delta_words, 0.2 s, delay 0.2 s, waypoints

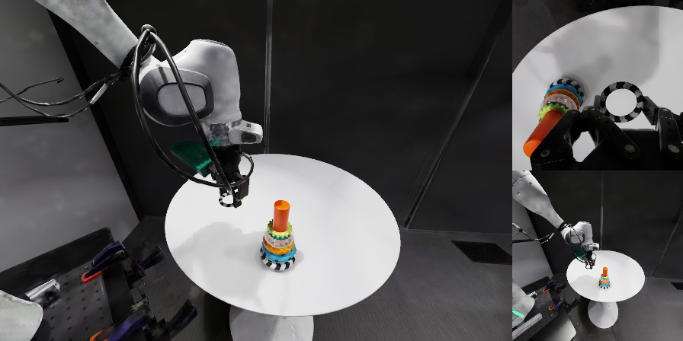R -74 304 393, 1 100 3, -68 -2 73, 61. Camera 488, -1 48 87, 100 1 0

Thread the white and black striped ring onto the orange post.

R right 80 up 60 near 30 tipnear 2 close 40
